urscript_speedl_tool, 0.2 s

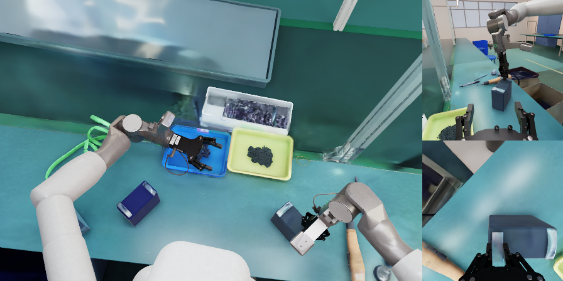R 323 1118 215, -13 99 -10, -63 -1 77, 18. L 28 1001 415, 92 0 -39, -39 0 -92, 70. Camera 1245, 2 91 42, 100 -2 0

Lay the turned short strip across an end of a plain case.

speedl(in_tool([0.000, -0.003, 0.019, 0.00, 0.00, 0.00]), a=5) # right
rq_move(212) # right
speedl(in_tool([0.000, 0.000, 0.000, 0.00, 0.00, 0.00]), a=5) # left
rq_move(1) # left
